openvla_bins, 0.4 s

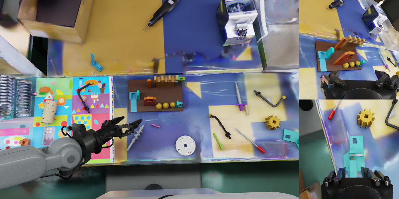R 690 172 1030, -23 19 95, 25 -94 25, 40. L -66 72 954, 62 -34 70, 76 8 -64, 89. Camera 1135, 0 -26 -96

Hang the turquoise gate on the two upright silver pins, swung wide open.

123 131 149 130 127 126 115 128 128 128 128 128 128 255
